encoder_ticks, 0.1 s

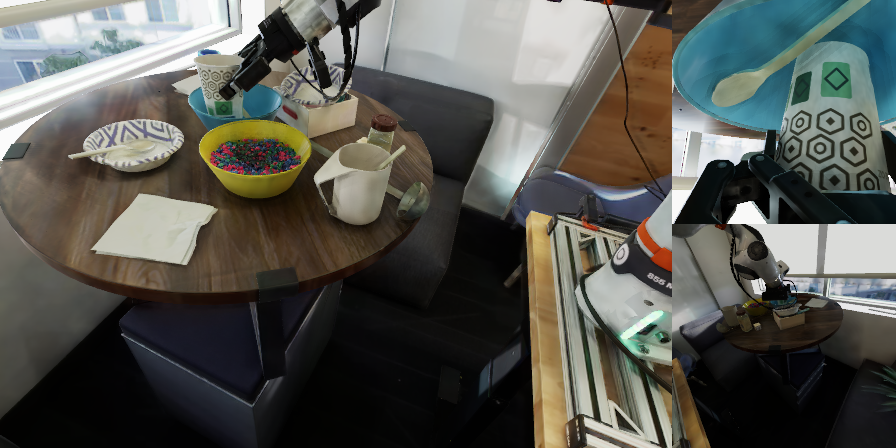R joints 23 30 -32 -103 90 143 -104, 771 -9 94, 64 39 -66, -53 85 -1, 77. Camera 352 534 364, 22 -71 -66, -92 -38 10
2311,2394,1681,880,3076,3672,863,77

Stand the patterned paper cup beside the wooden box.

2340,2334,1650,872,2957,3666,974,77
